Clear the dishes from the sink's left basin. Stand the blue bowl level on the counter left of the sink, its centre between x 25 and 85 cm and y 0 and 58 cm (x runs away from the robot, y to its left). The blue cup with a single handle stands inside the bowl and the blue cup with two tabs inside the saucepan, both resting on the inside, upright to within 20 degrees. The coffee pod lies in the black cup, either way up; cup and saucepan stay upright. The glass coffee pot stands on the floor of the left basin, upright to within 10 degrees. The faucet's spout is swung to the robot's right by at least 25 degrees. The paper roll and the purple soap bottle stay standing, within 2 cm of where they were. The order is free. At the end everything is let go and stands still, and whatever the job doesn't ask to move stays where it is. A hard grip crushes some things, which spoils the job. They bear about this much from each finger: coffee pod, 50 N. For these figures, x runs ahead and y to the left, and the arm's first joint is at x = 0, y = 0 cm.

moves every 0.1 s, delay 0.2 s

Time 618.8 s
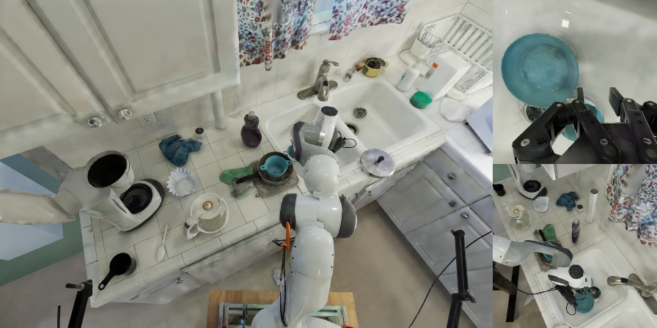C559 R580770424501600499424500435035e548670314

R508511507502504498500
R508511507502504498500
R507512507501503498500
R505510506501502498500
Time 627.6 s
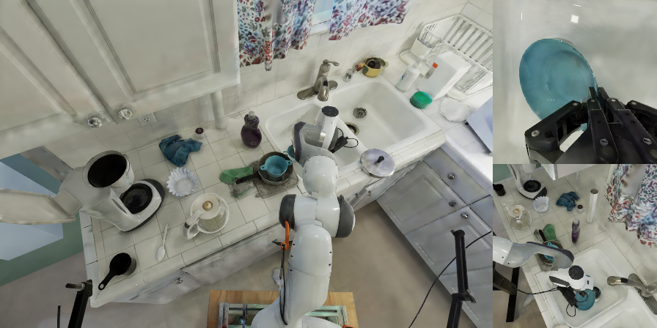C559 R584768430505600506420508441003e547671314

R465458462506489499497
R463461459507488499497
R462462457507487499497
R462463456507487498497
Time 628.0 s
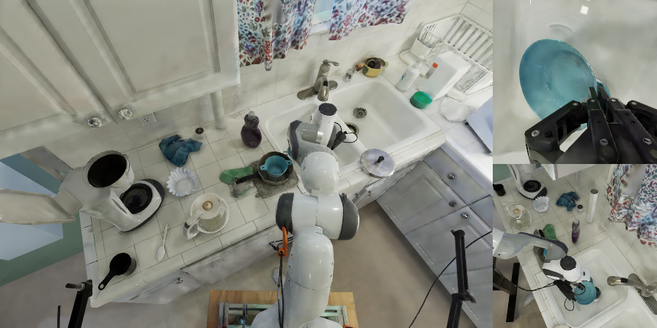C559 R577755429506599515426515435003e543655308

R462463456508487497497
R462463456509486497497
R462464456509486497497
R463464456509485496497
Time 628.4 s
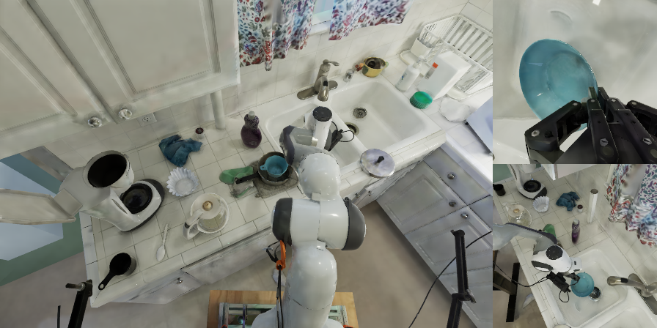C559 R568745423507596525434524428003e539641299

R464464456509485496497
R463465457510485495497
R463465457510485495497
R463467457510484495497
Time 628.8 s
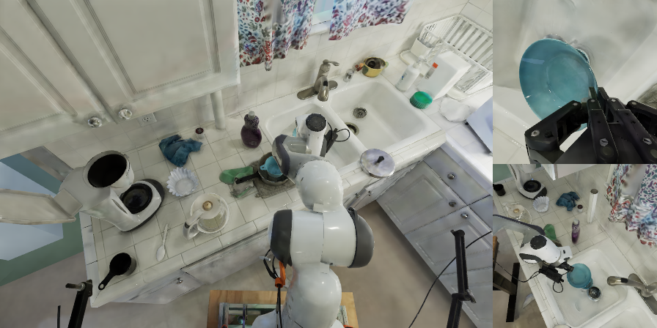C559 R559734418507593537446534423003e536630287

R462468456509484495497
R462471456509484494497
R461473455509484494497
R460477454509484494497
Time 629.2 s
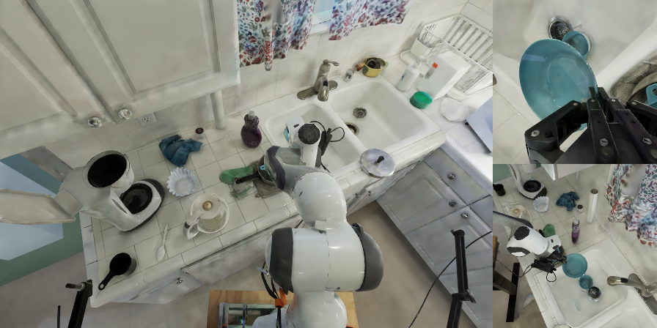C559 R550725411506588548459546421003e534623276

R459480454508484494497
R459484453507484494497
R458487453506484495497
R458491454505484495497
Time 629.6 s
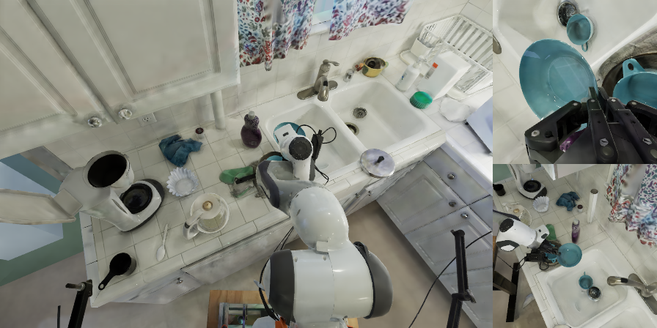C559 R539718404504583556474555421003e533618265

R457494455504485495497
R456497457504485495497
R456500459503485496497
R455503463502486496497
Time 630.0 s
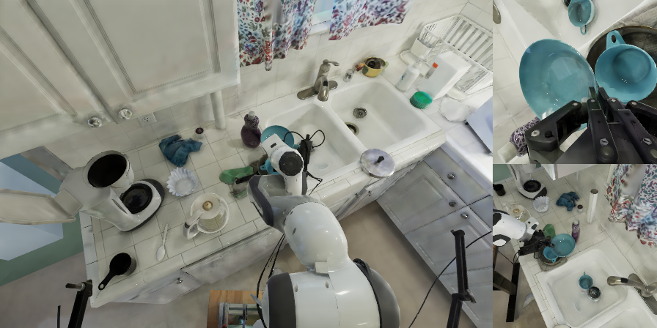C559 R526715395499579561488560421003e531615256

R455505466502486496497
R454507471501487496497
R453509475500487496497
R453510481499487496497
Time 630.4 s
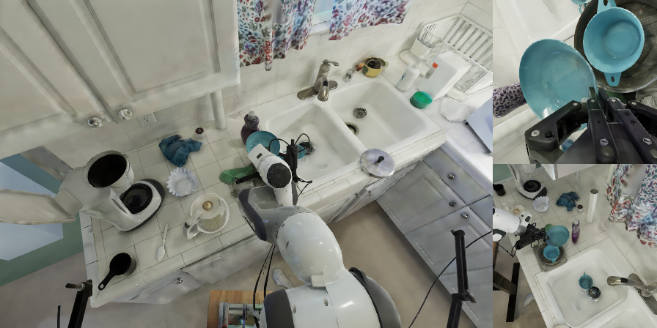C559 R513716388494578562501562422003e530614252

R453511486499488497497
R453513493498488497497
R453516499497489497497
R453517507496489497497
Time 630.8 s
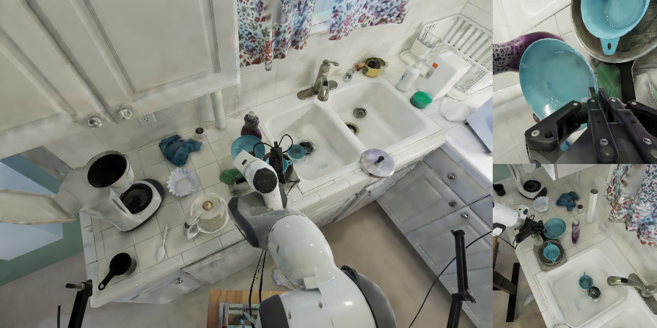C559 R499719385489579560512561422003e528615252

R453519511495490497497
R453521515494490497497
R453521517494491497497
R454522518494491497497
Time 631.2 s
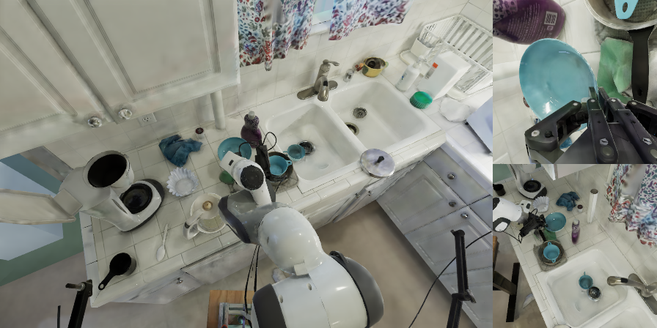C559 R486722386484581557521559422003e526616258

R456523519494492497497
R468518514495494497497
R473520512495494497497
R477520510496495498497
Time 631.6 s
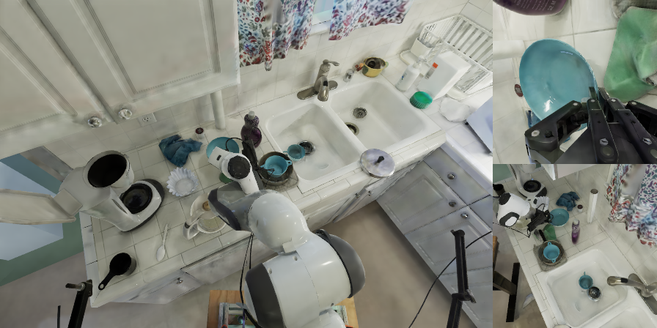C559 R474728392481583552528555421003e523619268

R478520508496495498497
R483521505497496498497
R487520501497497498497
R492518499498498498497
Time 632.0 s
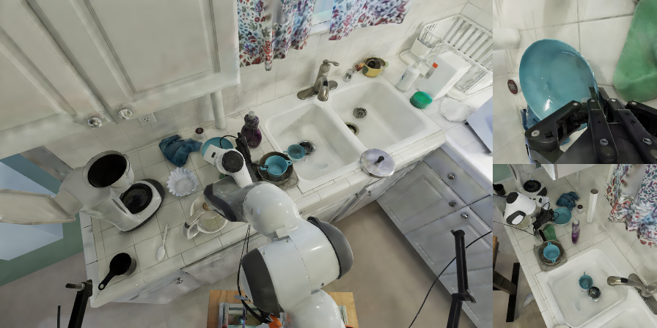C559 R469733396480585549531553421003e521623275

R494514497
R496510497
R496509497
R495509498
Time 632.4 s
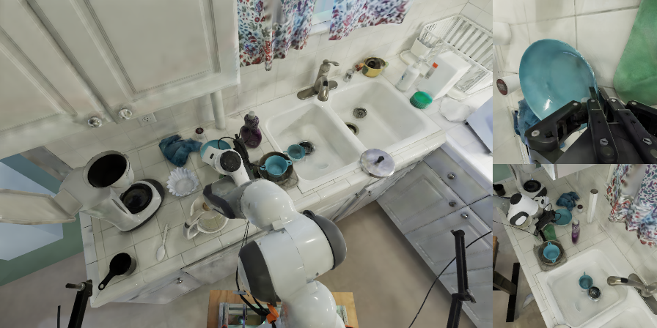C559 R468738397481586547533551421003e520625279

R495509498
R495507498
R495505498
R494502497
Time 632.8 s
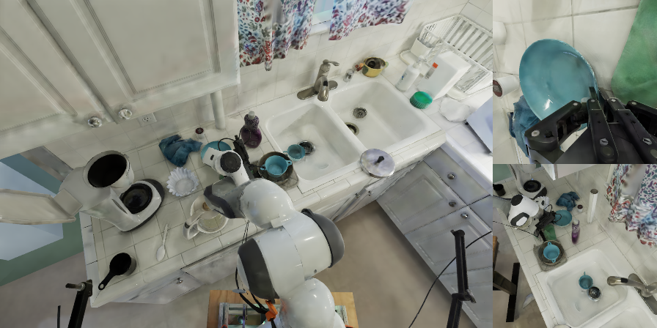C559 R468741397481586547534550421003e519626280

R494501497
R494501497
R495501497
R496501498500501501519
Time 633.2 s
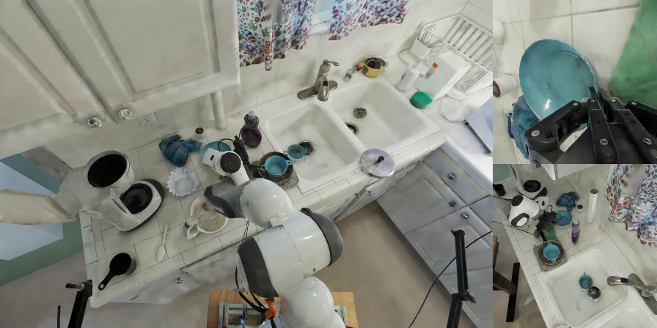C559 R468741397481586547534550421003e519626281

R498501498500500501519
R500501499500500500517
R501501499500500500508
hold
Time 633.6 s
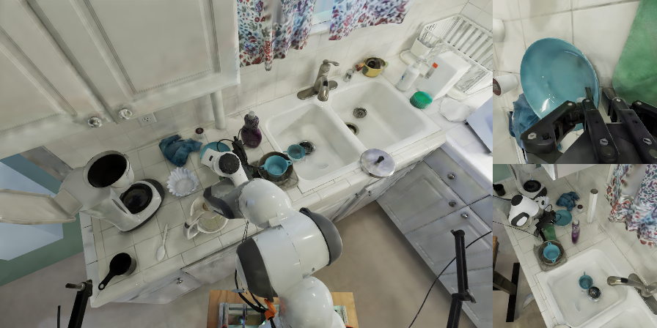C559 R466741397481586547533551421018e519626281

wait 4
R503491494
R505482489
R515473487499500499513
R525466486498501499513
R538468491496501498510
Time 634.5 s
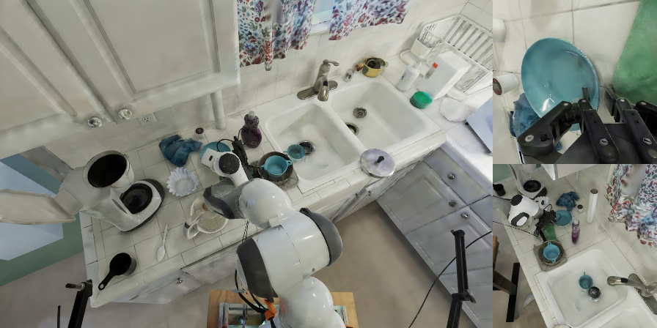C559 R466740397480586548533551421023e519626280

R546473495495500497500
R548479500495500496500
R547484503494499496500
R544487505494499497500
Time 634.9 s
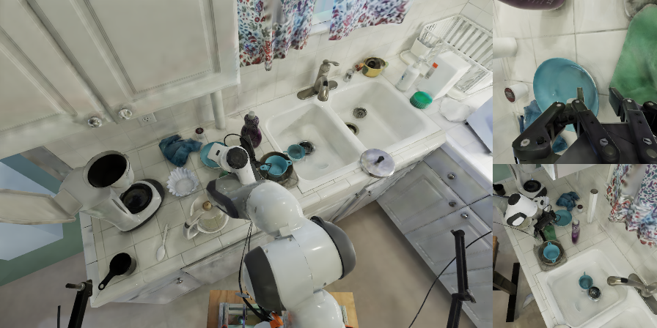C559 R476732397482586547531550419035e523622274

R541487508494499498500
R539486511494499498500
R538485513494499499500
R537484514494498499500
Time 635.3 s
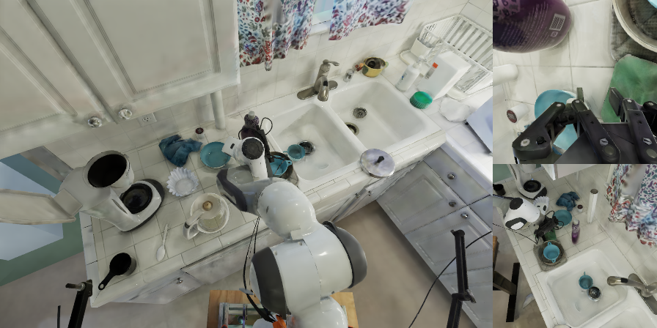C559 R491729400486589544531546417035e526621273

R537484516494498500500
R537485517494498500500
R536487519494498501500
R536490522494498501500
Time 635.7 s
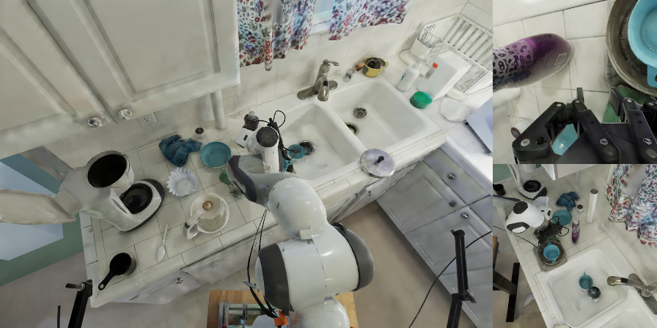C559 R504726404488591541530542415035e529621273

R535493524494498502500
R534497525494498503500
R534500526494498503500
R533506527494498504500
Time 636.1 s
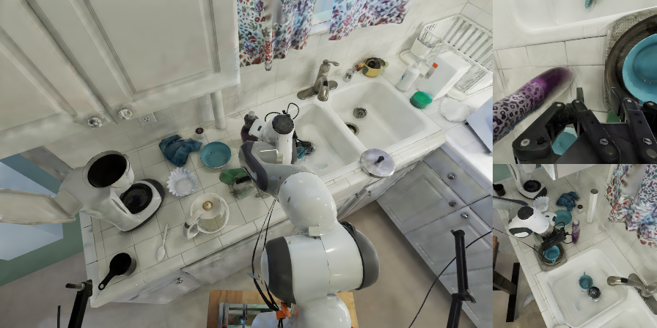C559 R518722409490592537529539412035e532622275

R532509527494498504500
R531515527495498505500
R529519527495498505500
R528523525495498506500
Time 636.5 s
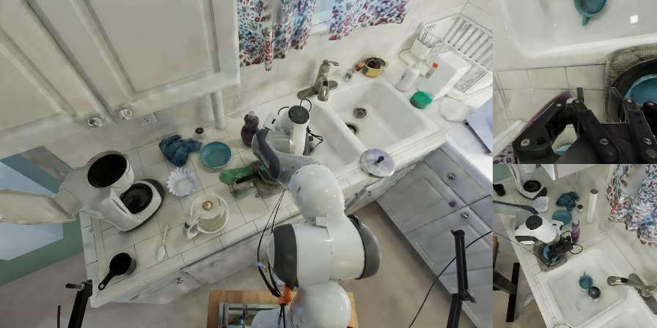C559 R530724416490594534527535410035e536626282

R526526524495498506500
R524528523496498506500
R523530521496498506500
R522531519497498507500
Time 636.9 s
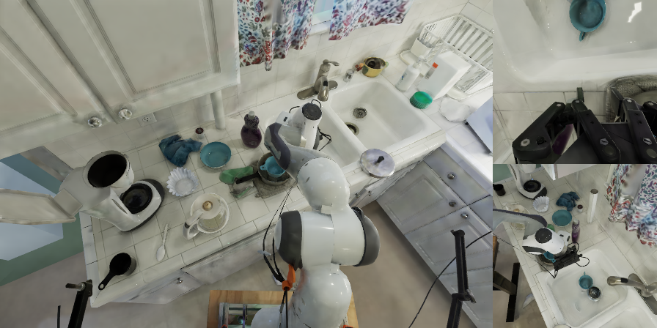C559 R541732421488595530524532409035e540632290

R521532517497499507500
R521533515497499507500
R521534514497498507500
R520534513497498507500
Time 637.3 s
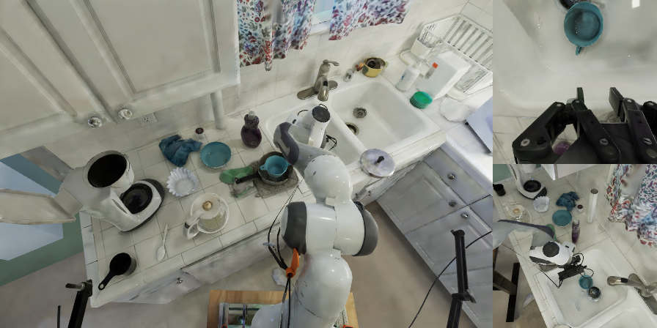C559 R550743425486595528522531407035e545640297

R520534512498498507500
R520535511498499507500
R520535510498499508500
R519533510499499508500
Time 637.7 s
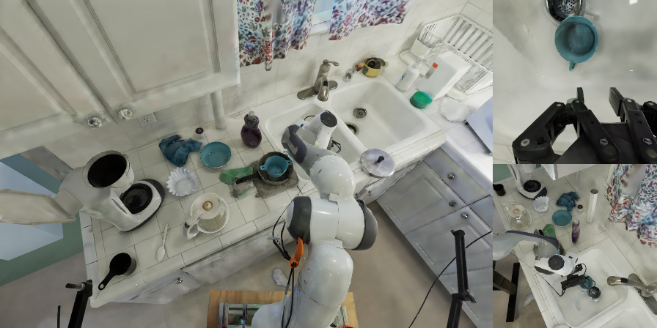C559 R559754427483595526519529406035e550647302

R516530510499498507500
R511522509500498507500
R507517509500498507500
R504512509500497507500
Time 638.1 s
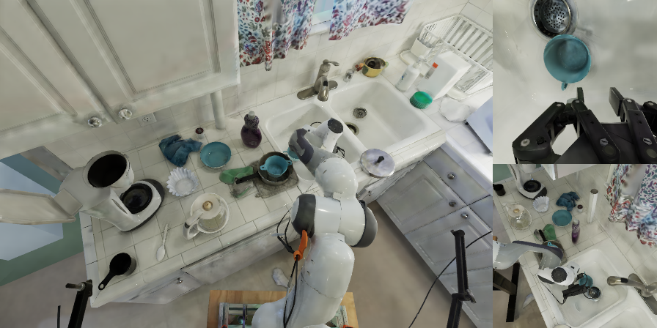C559 R567766428481595525516528405035e554655306

R502508508500497506500
R501506508500497506500
R499504507500497506500
R498503506500497506500
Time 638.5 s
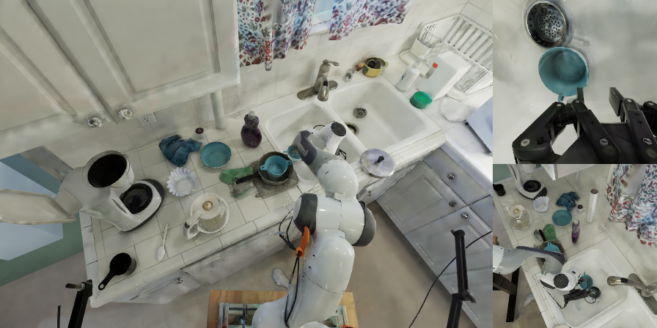C559 R571772428480595524515527405035e556661308

R498503505500498506500
R499503505501498506500
R499503505501498506500
R498500504501497506500
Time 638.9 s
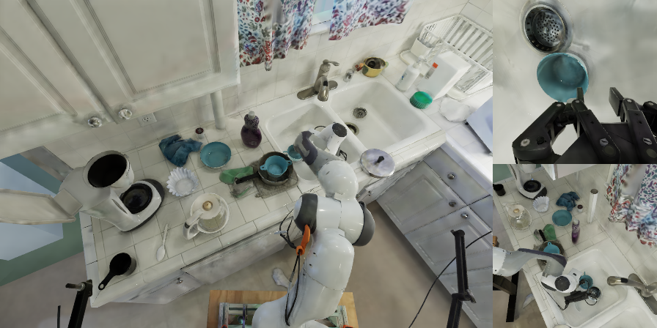C559 R572775429480595524515527405035e557664309

R496497504501497506500
R494495504501497506500
R493494504501497506500
R492494503501497505500
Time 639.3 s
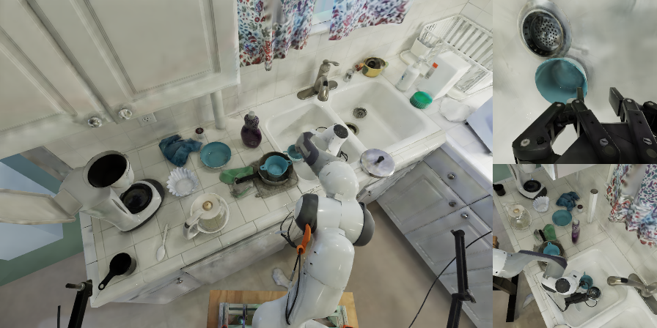C559 R574777429479595524514527405035e558666310

R492494503500497505500
R495495502500497504500
R497497502500498503500
hold
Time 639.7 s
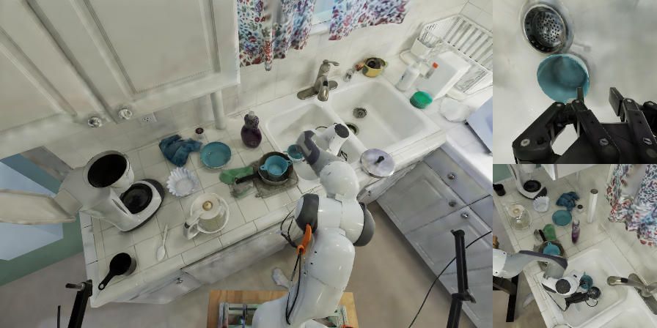C559 R572775430476594524515528405035e558666310

hold
hold
hold
hold
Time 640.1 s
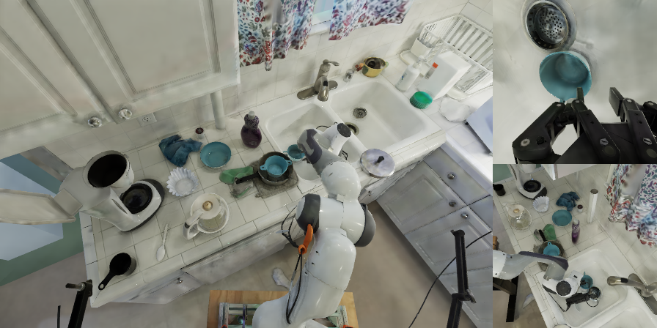C559 R572775430474594524515528405035e559667310

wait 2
R498510502
R495521505501500499500
R492531509
R491538513502500497500
R492537515502500497500
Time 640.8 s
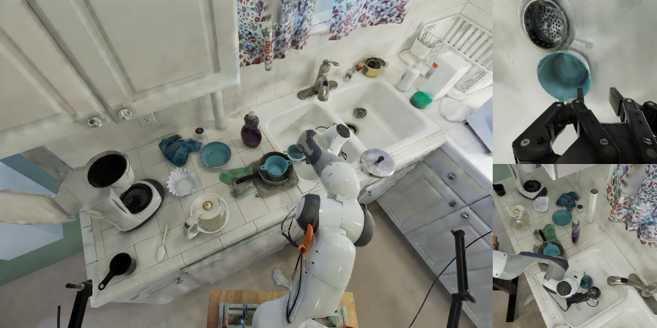C559 R571777430473594523515528405035e559669310

R494533515502500497500
R497525514502500497500
R501519513502501497500
R503511510502501496500
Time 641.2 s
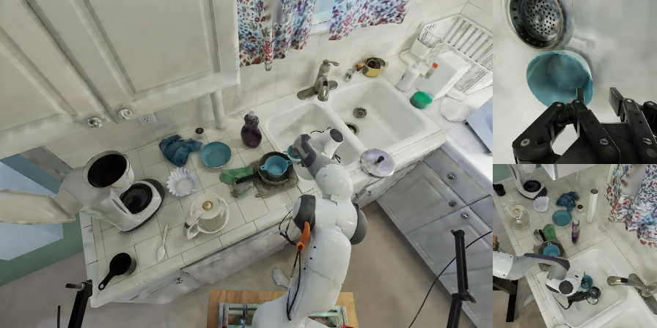C559 R567788432472593523516528405035e558676313

R504506508502501496500
R504503507502501496500
R504502506501501496500
R504502505501501496465
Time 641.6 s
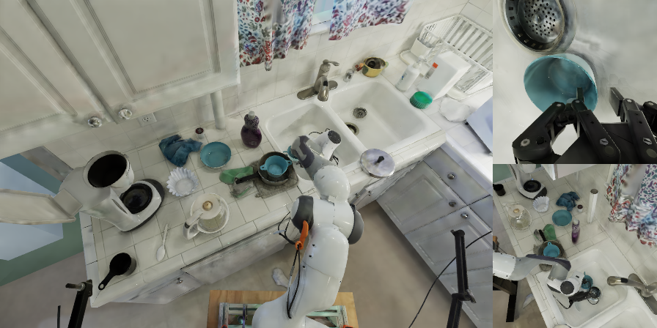C559 R567791434472593523516528405035e558680314

R504503504501501496465
R504503503501501497468
R503503501500501498477
R502502500500501499486
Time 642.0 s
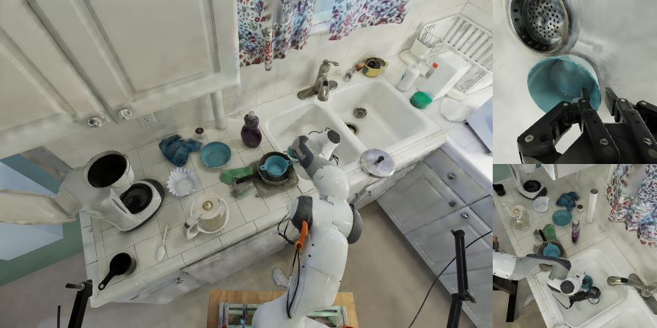C559 R567791435474593524516529406018e557680314

R502501500500501499495
hold
hold
R500493499
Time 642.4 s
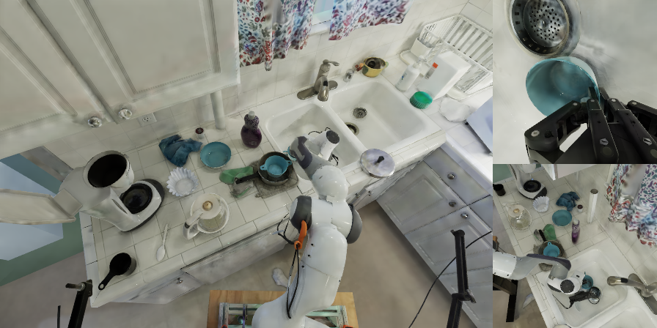C559 R568792435475594525516529406004e557681315

R500485499
R500472499
R499460498
R499454496
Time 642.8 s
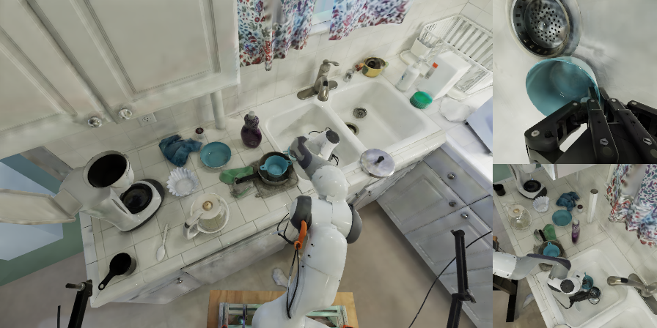C559 R568791436476594525516530406004e557680314

R497453492
R496466487496499501496
R496479485496499501496
R496490484496499501496
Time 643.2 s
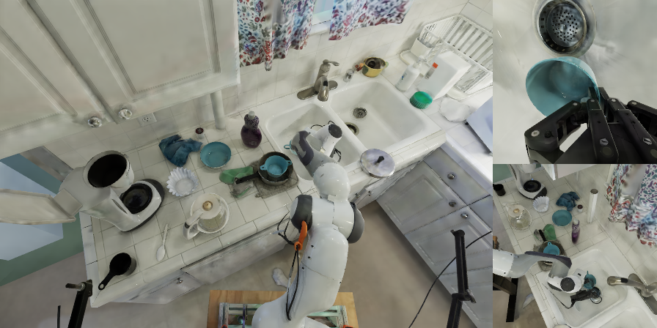C559 R569780439477593528515532406004e557676314

R496495484496498501496
R496496485496498501496
R497494487497498501496
R498493489
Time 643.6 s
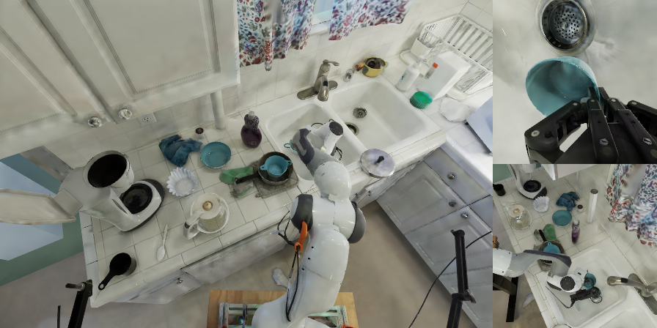C559 R569778438477593527515531406004e556673313

R498493492
R499496494
R500498497
hold
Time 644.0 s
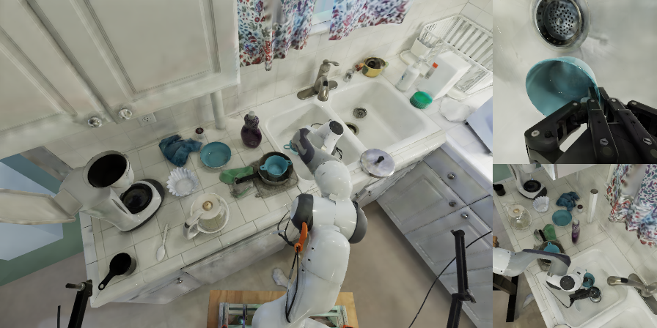C559 R568776436476594525516529406004e556671312

R500502501
R500502502
R499501503
R499501503
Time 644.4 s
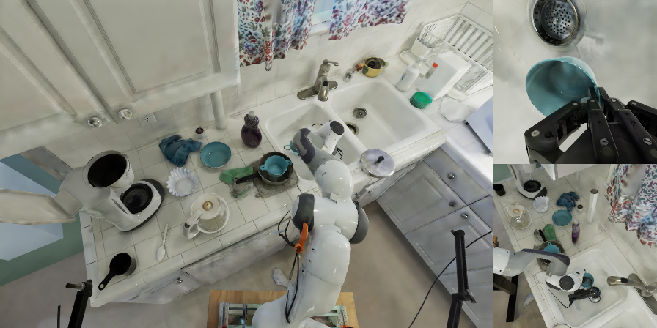C559 R568776434476594524516528405004e556670312

R499501503
R499500503
R499501503
R499501503
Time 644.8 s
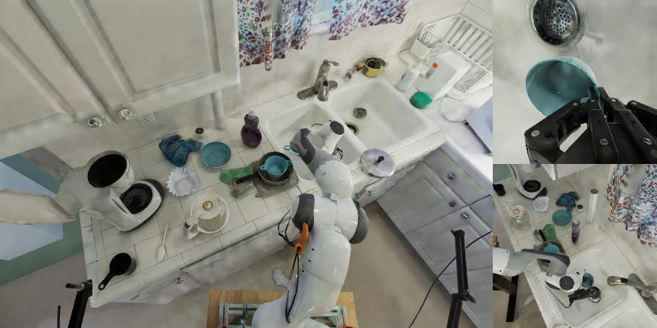C559 R568776434476594524517528405004e556670312

R499501503
R500501503
R500501503
R500501503
R500501503
R500501503
R500501503
R500500503
R500500502
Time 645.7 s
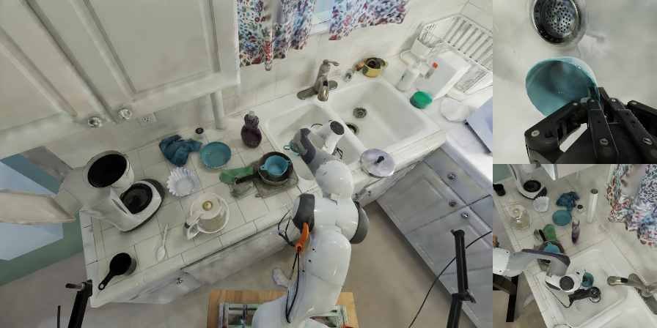C559 R568776434475594524517529406004e557670312

hold
hold
hold
hold
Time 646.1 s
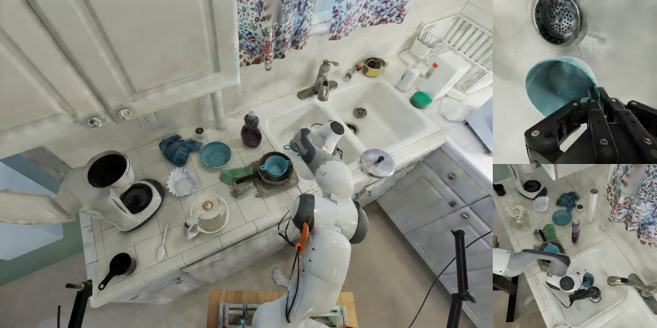C559 R568776435475594525517529406004e557670312

R499490500
R499479499500501500496
R496466496500503500496
R493455491500504499496
R489449485499506499496
R485448478499508498496
R481450472499509498496
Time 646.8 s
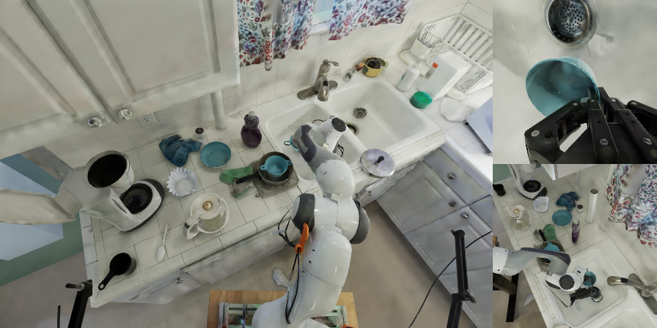C559 R567769438475593528516532407004e556667311

R480453467499510498496
R479456463499511498496
R480457461499512498496
R481458459499513498496
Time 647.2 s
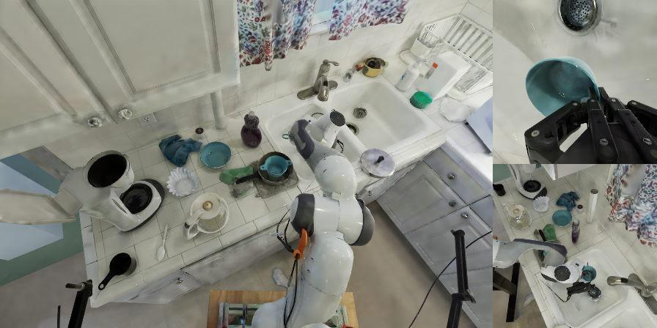C559 R562754436478592532510534407004e553655306

R481459457499514498496
R482461456499514498496
R482462455500514498496
R481463454500514498496
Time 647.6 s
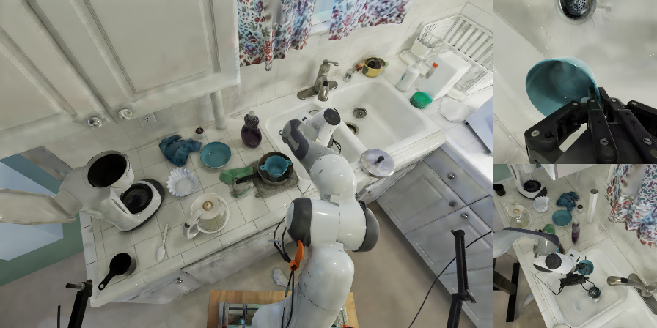C559 R555742431481592535501536407004e548643299

R481464453500515499496
R480465451500515499496
R481466451501515499496
R480468450501514500496
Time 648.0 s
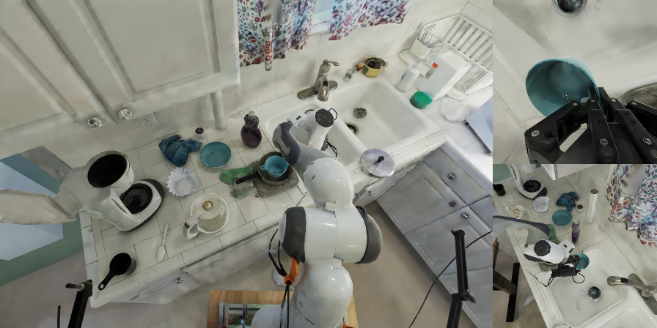C559 R547732424485591539491538408004e542633290

R480470449501514500496
R480472449500514500496
R479474450500515500496
R476477451500515500496
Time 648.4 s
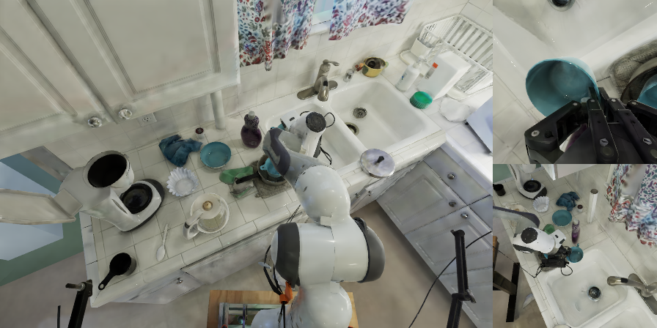C559 R539722416488590543480540410004e537625279

R474479452500515500496
R471484454499515501496
R470487456499515501496
R468491460498515501496
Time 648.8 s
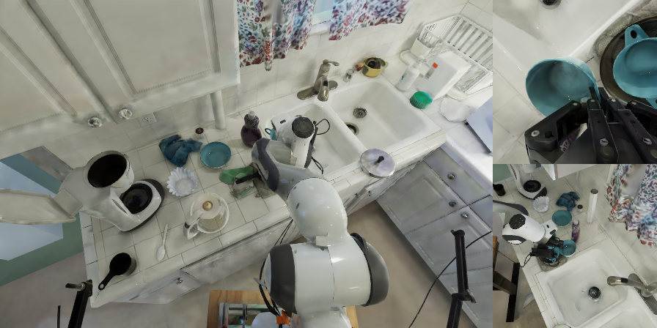C559 R529716407492589544468540414004e533619269

R466495463497515501496
R463500468496515501496
R462503471495515501496
R462506475495515501496
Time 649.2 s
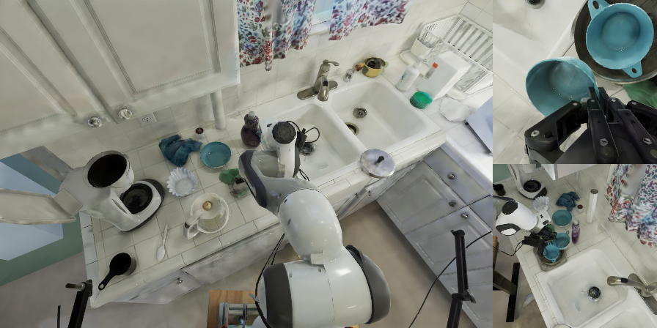C559 R517713400495590544457538418004e530617262

R462508478494515500496
R463509483494514500496
R463510488494514499496
R462511495495514499496
